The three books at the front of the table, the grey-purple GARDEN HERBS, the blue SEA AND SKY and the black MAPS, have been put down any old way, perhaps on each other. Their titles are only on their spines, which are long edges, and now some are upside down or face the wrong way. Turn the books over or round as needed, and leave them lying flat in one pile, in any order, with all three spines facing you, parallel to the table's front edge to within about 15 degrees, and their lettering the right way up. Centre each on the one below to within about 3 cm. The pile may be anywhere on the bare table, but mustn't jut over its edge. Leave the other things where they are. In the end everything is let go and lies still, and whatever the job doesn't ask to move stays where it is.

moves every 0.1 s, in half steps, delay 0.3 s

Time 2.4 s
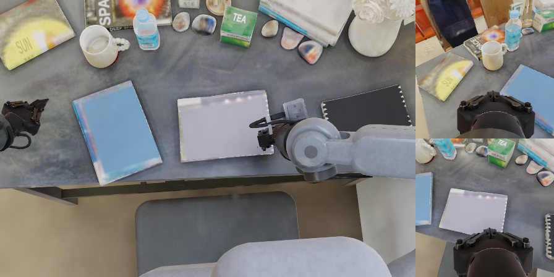C578 R528795315481594527594510531000e627694284 L402802337529575560585509447000e381733205

R448518492498494501500 L509514510497504503500e490488524
R439522488499494502500 L506516513495506505500
R429526484499494504500 L512518515495506504500
R449518487 L509514510
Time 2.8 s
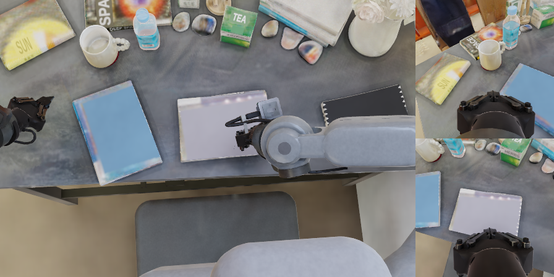C578 R517799315480595525594512533000e617697293 L404804339530576558582510444000e381733210

R449518481499496504500 L509514510497504503500
R440522479502494506500 L510518512497504505500e499498525
R434526471502492506500 L514518515497504503500e500498529
R454520475501494504500 L507514509497504503500
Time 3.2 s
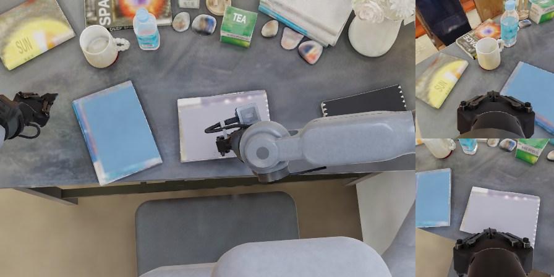C578 R506803312476594524592514535000e608701299 L406808341529579554580511441000e381734215

R454522475501494504500 L506512513497504503500
R444526476502494506500 L510516514497506503500
R435528466502492506500 L514518515497506503500
R455520473501494502500e456518514 L509512510
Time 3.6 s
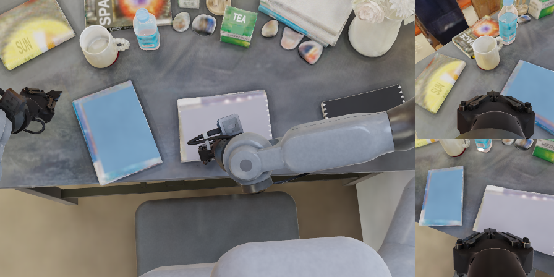C578 R493807308471592525590518540000e598707303 L408811344529581551578511438000e381735220

R453522473501494502500 L509512510497504503500
R444524476504492505500 L510518512495506505500e502498529
R438528469502492506500 L514518515497506503500e504500530
R456522475501494504500 L507514511
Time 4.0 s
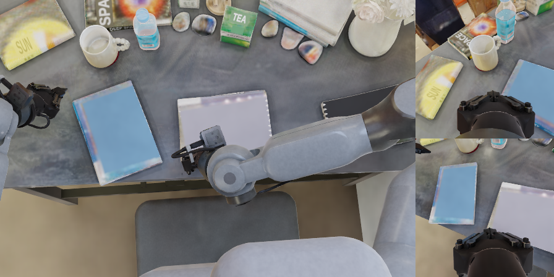C578 R482811304467591526588520544000e590712305 L410814347529583549575512435000e382736224

R461516480501494504500 L507512509497502503500
R466516480 L506510507
R469516484501496502500 L508508508499504502500
R473512487 L504508505
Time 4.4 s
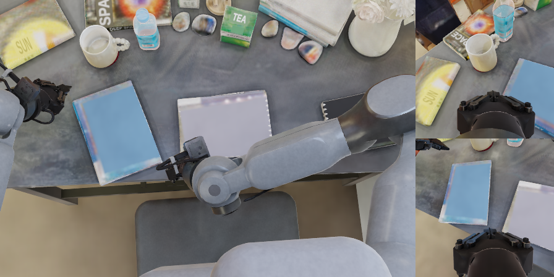C578 R474815300463589525585522547000e583716306 L411817349528584547574512433000e383737228

R478510489501498502500 L505506505
R483508490e492522494 L505506503
R487508491e496524493 L505506503498502501500e497492511
R488506493501498502500 L503504503e495490514
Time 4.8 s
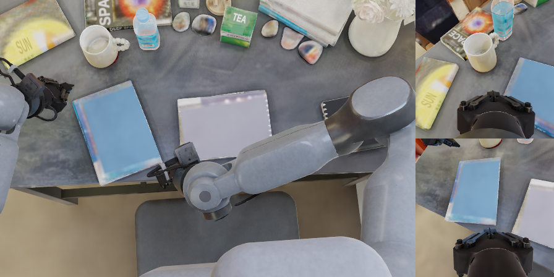C578 R468817298461589525584523549000e578719306 L413818350528585546572513432000e384737231

R486506494 L499502504
R488506493 L499502502499502502500
R490506492 L501502504
R495504497e500514494
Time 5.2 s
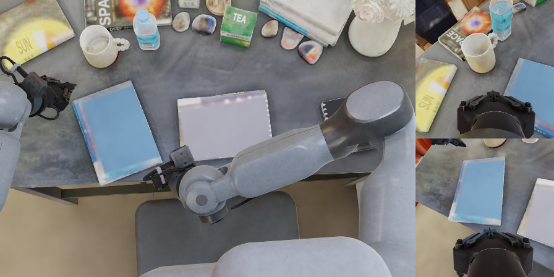C578 R466818296460588525583523550000e577723305 L413819350528585544572512431000e384737232

Re505512495
hold
hold
hold
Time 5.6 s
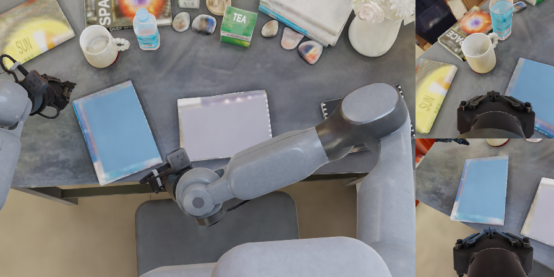C578 R464819295460588525583523550000e576724305 L414819351528585544571513431000e384737233

R504530507 L497530497
R507558511 L494558493
R510562506 L497564488
R506550500 L497550490
R494526508504496499500e497522490 L504524484498508501500
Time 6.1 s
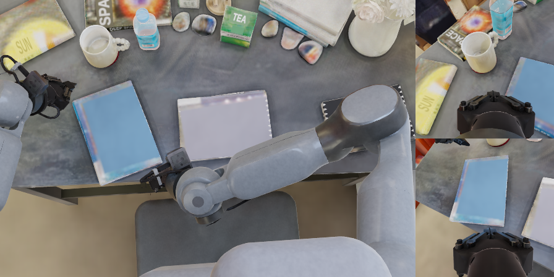C578 R465825297460588525583523550000e576727304 L413825351528585544571513431000e385738233

R488510516506492498500e495514495 L512510474496516499500
R502500537505492496500 L488502464496518499500
R520498557505492496500 L462498459496518501500
R524496556506496498500 L459504464497512503500
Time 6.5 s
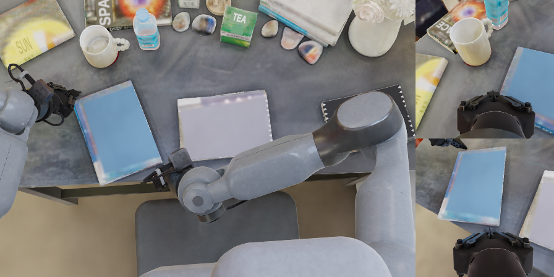C578 R465830300460588526582521554000e576728303 L415830347532586540565511425000e385739233

R524498564508496498500 L470506459496512501500
R521500569507492496500 L471506446496516499500
R518498566507496496500e517490502 L472508452494512502500
R510496566508496498500e510494499 L480508450494512502500
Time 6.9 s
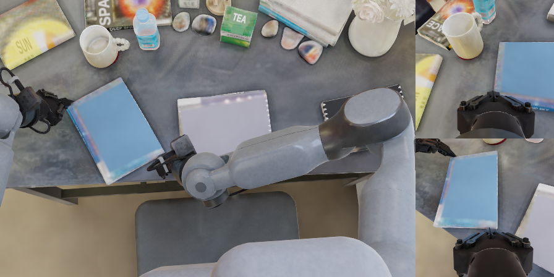C578 R468830308460588526579519559000e579726304 L409829341535586536558511419000e382735231

R500498568506494498500 L484504442496516499500
R501496564506498498500 L486506448496512499500
R491492565508496498500 L494508448494514500500
R480496564506492498500 L498504438494518500500
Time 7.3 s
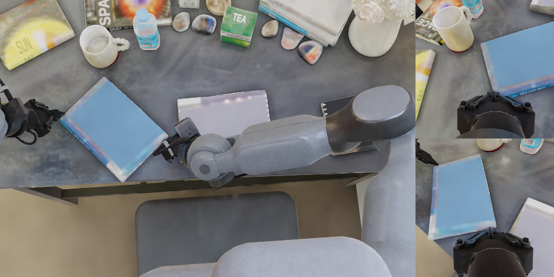C578 R470831320461588527576514563000e580723304 L403829331538587531549509414000e379730227

R480494557506494498500 L499504451496514499500
R476494556506494498500 L507504450496514499500
R465494560506492498500e468504505 L513502441496516499500
R469494552506494498500e473508501 L513502449498514499500
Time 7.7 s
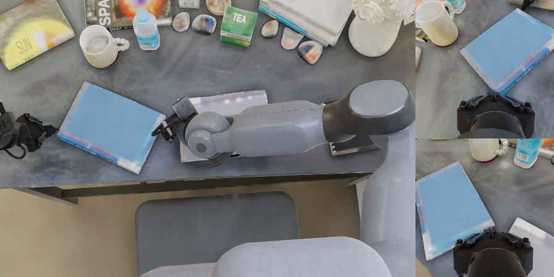C578 R469831333462588530575510566000e577721306 L401830321540588524541506409000e377726223

R474496532506496498500 L513502463498516499500
R475498521508492498500 L513502472496518499500
R492462508504494499500 L502462485496512499500
R512424497 L494424500
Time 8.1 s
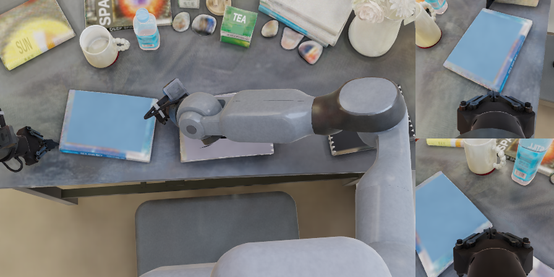C578 R465830343463587532572506569000e574720307 L403830312543589518531504405000e375722220

R534436489499502498500 L517438522502504501500e496492495
R550472478498506494500 L552474531502506501500e511528509
R559494465495506491500 L579492530501508498500
R556494464497506490500 L569492533501508498500
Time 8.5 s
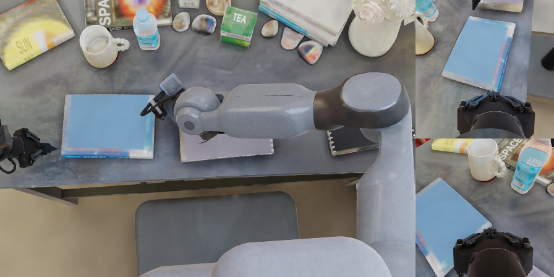C578 R467821343463587532571504570000e575716308 L402821311542590513525502403000e374720221

R557496466497506490500 L568492535502508499500
R556498462495506491500 L569496531500508500500
R535498478498504494500e513478503 L545494519
R533498478499504496500e513478503 L541496520502504499500
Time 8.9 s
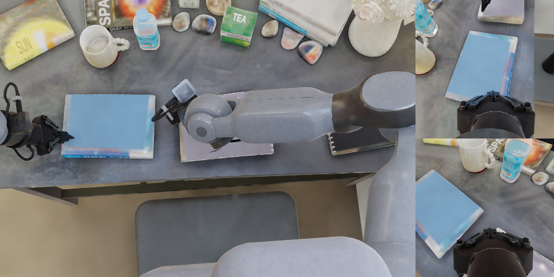C578 R478820336471590532575500566000e582713307 L417820317544589511520502402000e377726225

R548496472498504492500 L553498525500506500500
R558498463495506491500 L573496532499508498500
R535498478496504495500 L543496521
R533498478498504494500 L538496519500504500500
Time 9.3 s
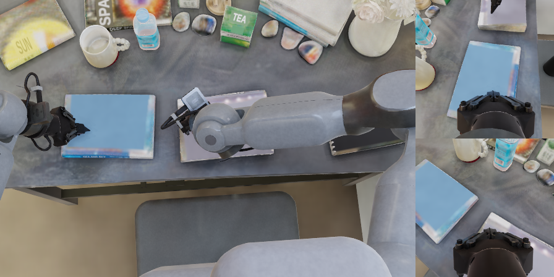C578 R489819330478593531578497563000e586711307 L430820323544589509515502401000e381732231

R548498472498506492500 L553498525500506500500
R556498462495506491500 L571496532501508498500
R535498478498504494500 L538498519
R533498478498504494500 L536496519500504500500
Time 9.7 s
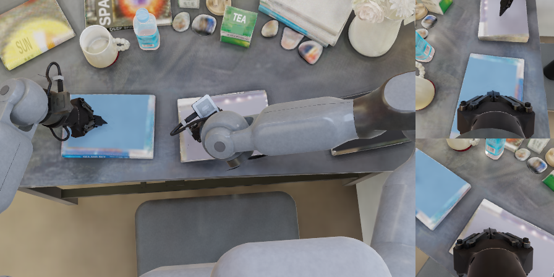C578 R496819326483594530580495560000e590709306 L439819327545589507512502401000e384736237

R550498470498506492500 L551498525499506502500
R556498464495506491500 L573496532500508500500
R535498478496504495500 L540498518
R534498480498504494500 L536498519500504500500e512496530
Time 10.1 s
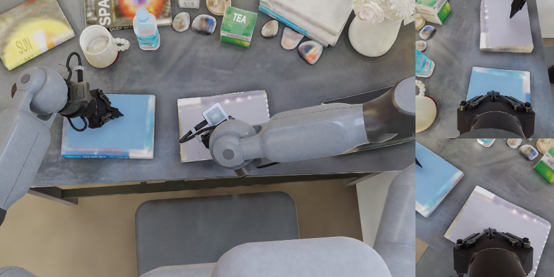C578 R507819319491595529582491556000e594709305 L451819332545589505508502400000e389739245

R550498470498506492500 L549498526500506500500e520496544
R558498461495508491500 L569496533501508498500
R537498477496504495500 L538500519
R533498478499504496500 L536500519498504501500
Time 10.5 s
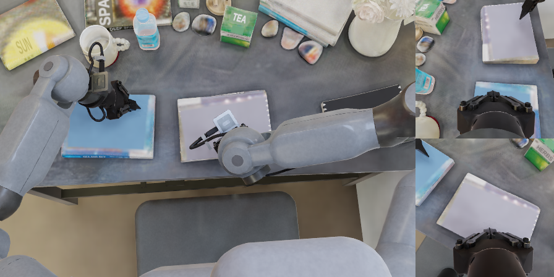C578 R514818315496596528583488554000e598708303 L459818336545589503504502400000e394741251

R548498470498506492500 L549500526499504502500
R553500465495506491500e515480496 L566496529500506500500
R535500478496504495500e506478500 L538498517e517490533
R529496484499502496500 L527498515500502500500e510486528
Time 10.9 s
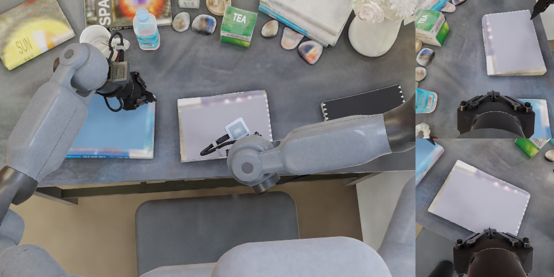C578 R525818309503597526585485550000e602706302 L471818342545589501500501400000e400741260

R528498482499504496500 L525500516501504502500
R528500482498504494500 L531500514
R523500485e499482504 L524500512
R517498485498502499500e497478505 L515500510500502500500
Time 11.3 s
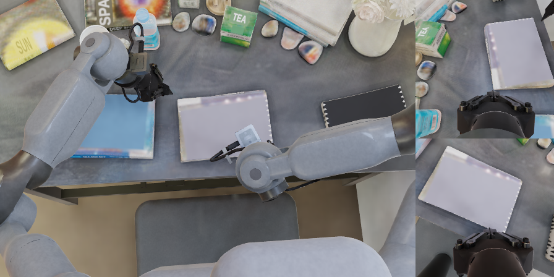C578 R530818306506597525586483548000e604704301 L478818345545589500498501400000e405741266

R514496490 L515500508
R511498493499500498500 L512500507e502486516
R511500493 L512500505e500484515
R511500493499500498500e491484507 L506500507500502500500
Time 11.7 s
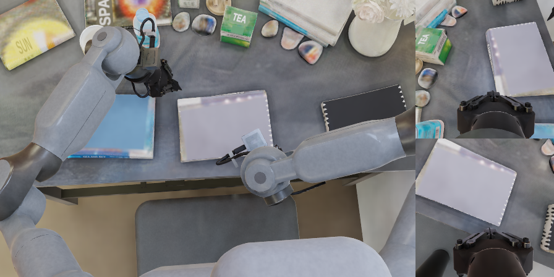C578 R534818303509597523587481546000e605701301 L482817347545589499496501400000e408740270

R512500492e490480509 L508500506
R507498494499500498500 L512500505
R503498495 L507500502
hold
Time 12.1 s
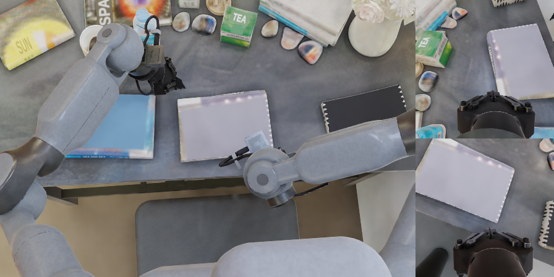C578 R537818302510597523587480546000e604700301 L484817348545589499495501400000e409739272

hold
hold
R493528498 L507528504
R487556499 L515556508
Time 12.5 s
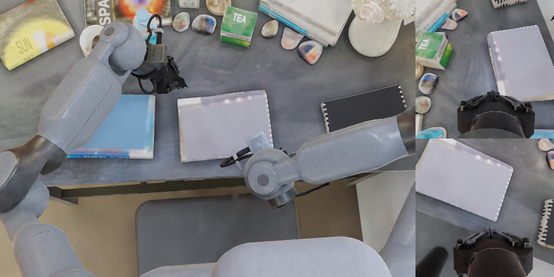C578 R536818302510597523587480545000e603700302 L485818349546589499495501400000e411740273

R493548496 L511550501
R497538497 L501540496
R498538501e479514508 L498536499
R499526511500506500500e483508507 L503526482
R498508521502510499500 L505512474
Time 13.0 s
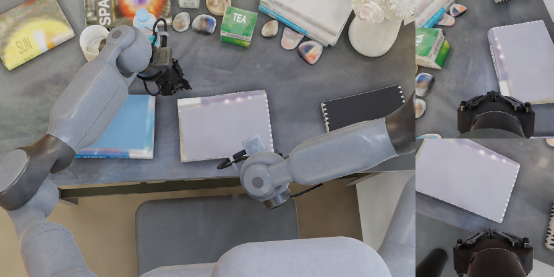C578 R535826302510597523587480546000e600703303 L487826350546589499495502400000e413742273

R510500537502512501500 L488502458502500499500
R528500542501512502500 L471502441
R529500536500510500500 L475502455
R525498545502512501500 L488500449501500496500
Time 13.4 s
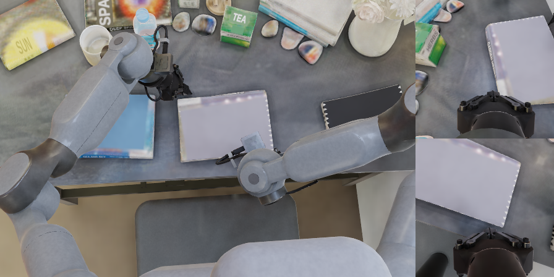C578 R536829306511597522590481540000e600704303 L485829344545589500496502400000e410743269

R524498556503512503500 L486498435
R520496550504510501500 L489502445
R516496552504510501500 L501500444
R510498559502512501500 L500498434501500496500
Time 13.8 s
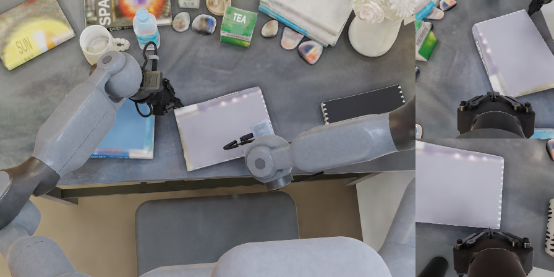C578 R541830313511597521592482534000e603702302 L480829335546589501497503400000e403744261

R509496554502510501500 L501502444
R500496554503510503500 L510500445
R496498561503512503500 L515496436
R496496553504508501500 L514498446
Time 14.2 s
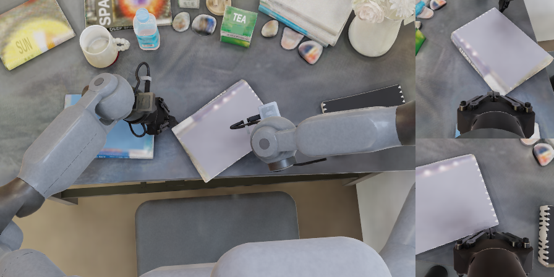C578 R544829322513597521594481528000e604701301 L479830324547588501497503400000e396743252

R487496549502508501500 L521498449501502496500e492510463
R479498558501512504500 L527498439e489512453
R480498549503508503500 L523500448
R473498545502508501500 L529498455501500496500
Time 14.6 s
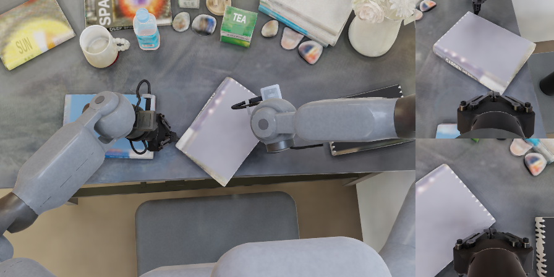C578 R544830330514597521596481521000e603701302 L480829315548588503497504400000e393743246

R462502552501510502500 L536498449
R464498543501506504500 L533498454
R460500534501506504500 L536496459
R449502539501510504500 L544498455501500498500
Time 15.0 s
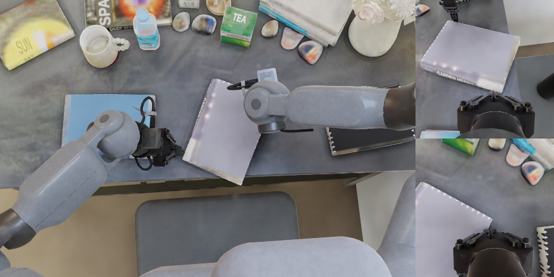C578 R540829341515597521598482513000e598702304 L486829305549587504498505400000e392745240

R455500531501508504500 L541498460
R467500515501508502500e482526501 L530498473
R474504511501510502500e487532499 L522498483501500498500
R485466506501506504500 L512460484e496500485
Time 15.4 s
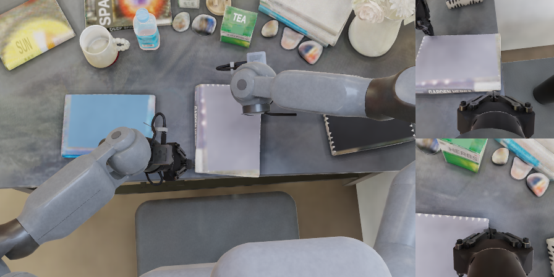C578 R533829349515597521598483506000e592705306 L492829297550587503498505400000e392746236

R500428500 L497424488e482484486
R508438477501504502500 L491436534
R507468450502510501500 L495468564502498499500
R505488426501508502500e533512485 L495484574
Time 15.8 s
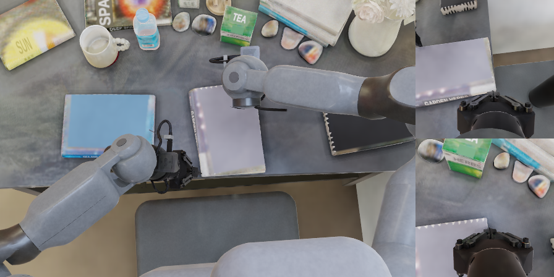C578 R531823349515597520599484503000e592706306 L493822295550586503498505400000e393747236

R504494424501506502500e531516483 L495492574
R503502422499508502500 L496498576502496499500
R502502423499508502500 L495498578
R503502449 L495498551
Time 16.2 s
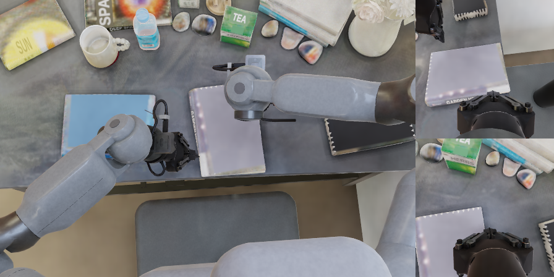C578 R532818338516596522599485496000e598704304 L493818307551586503498505400000e394746242

R505502449500504500500 L496498553e525512522
R505502436502510499500 L498500561e531514531
R503504420500508500500 L497496578502496499500
R502504446e499490502 L494498554
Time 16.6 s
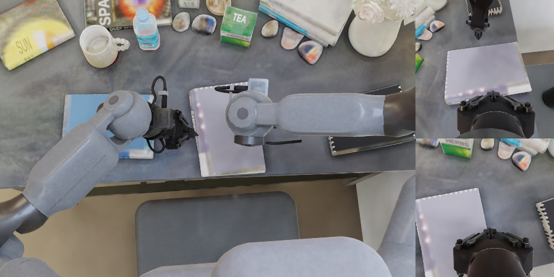C578 R533817327516596521598486490000e600705303 L492818319550586504499505400000e398747249

R502502448499504502500e497486505 L495498551
R502498441502508501500 L497500563
R503500429500506500500 L495498572502498501500
R502502446 L494502547
